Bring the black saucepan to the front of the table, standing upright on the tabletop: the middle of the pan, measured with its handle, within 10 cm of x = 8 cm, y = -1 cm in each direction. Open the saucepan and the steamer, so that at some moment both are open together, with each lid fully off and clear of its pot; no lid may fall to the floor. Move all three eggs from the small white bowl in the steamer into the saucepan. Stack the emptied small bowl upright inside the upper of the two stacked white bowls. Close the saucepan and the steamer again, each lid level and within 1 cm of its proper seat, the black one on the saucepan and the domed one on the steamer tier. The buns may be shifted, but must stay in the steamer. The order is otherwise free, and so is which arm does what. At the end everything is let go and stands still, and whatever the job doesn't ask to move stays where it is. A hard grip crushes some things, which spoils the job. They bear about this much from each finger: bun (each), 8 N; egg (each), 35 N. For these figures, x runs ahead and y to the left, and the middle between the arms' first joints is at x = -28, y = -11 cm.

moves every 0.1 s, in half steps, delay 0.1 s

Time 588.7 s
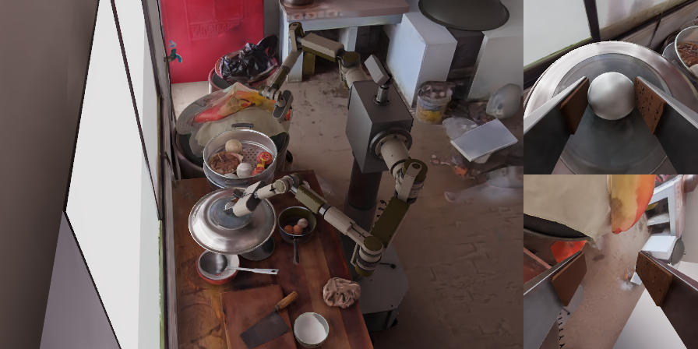C545 R529909779518579558544440567059 L464875585437571531544500590050

R500498502
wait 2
L496502510
L485502534500504500490
L473504573500512500490
L465504610500516500490
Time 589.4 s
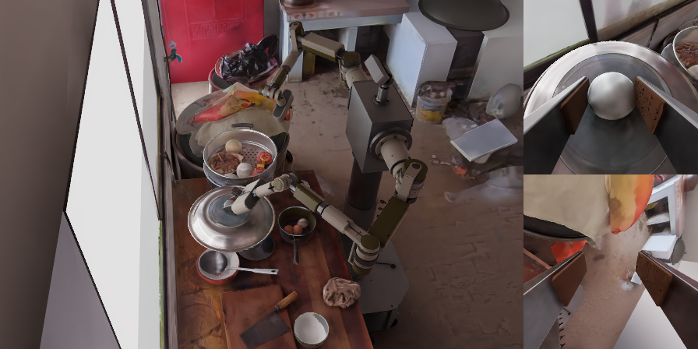C545 R530909779518579558544440567059 L462876590438571533546500589050

L464506642500520498490
L465508673500524500490
L473510698500524500490
L489512715498526500490
L507510728500528500490
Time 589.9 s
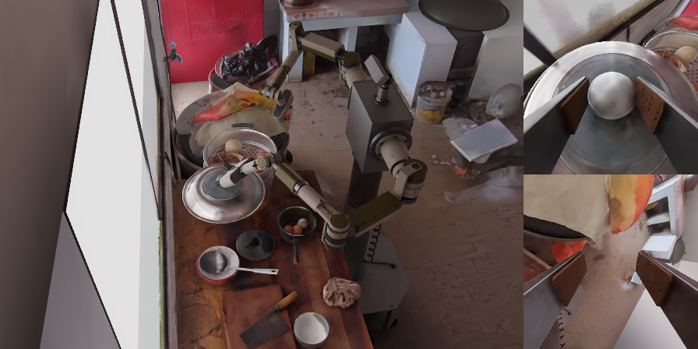C545 R530909779518579558544440567059 L453878631445571543562500578050

L523510730500528500490
L538510722500526500490
L553510707500524500490
L559508683500522500490
L556506650502518498490
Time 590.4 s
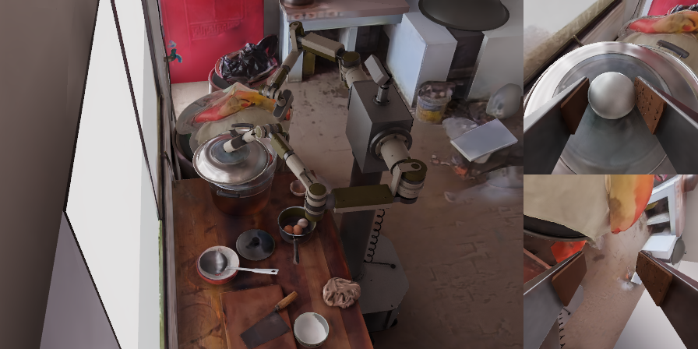C545 R530909779518579558544440567059 L461880686456571555578500562050

L548504611502514500490
L530502565500508500490
L512502526
L501500504
hold
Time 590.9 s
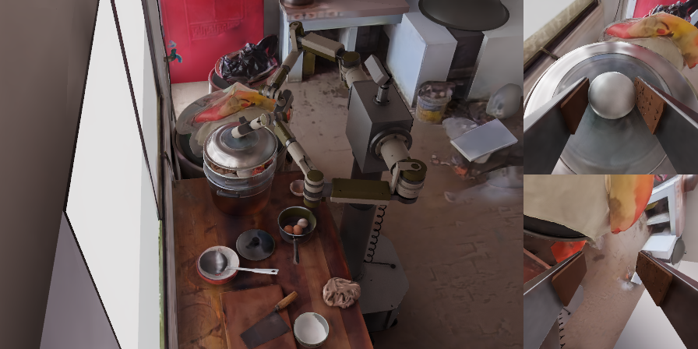C545 R530909779518579558544440567059 L469881706461571559583500555050

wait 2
L500510500
L500518500
L502522500
L500520500
L500520500
